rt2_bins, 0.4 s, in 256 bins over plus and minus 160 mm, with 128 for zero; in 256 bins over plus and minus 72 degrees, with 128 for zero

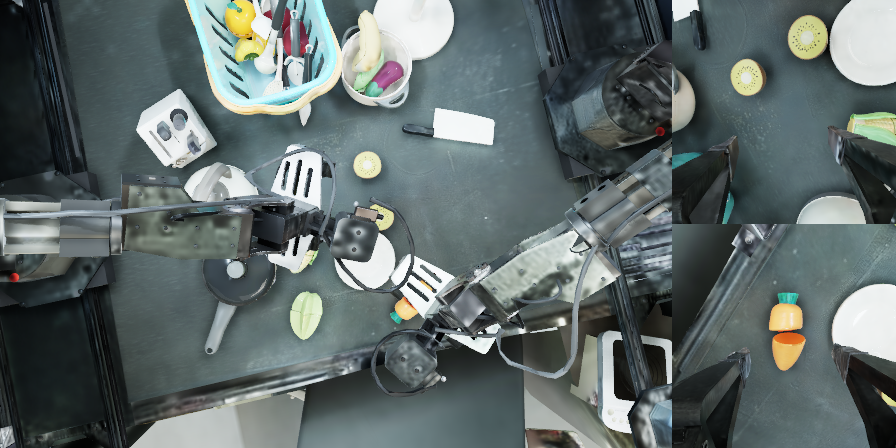R -230 -85 83, -17 21 -96, 79 61 -1, 62. L -41 16 120, 16 -43 -89, -85 41 -35, 68. Camera -118 20 727, 5 -2 -100, -22 -97 0

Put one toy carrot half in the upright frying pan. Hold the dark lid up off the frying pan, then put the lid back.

0 128 128 128 128 128 128 26 93 208 135 145 143 119 0
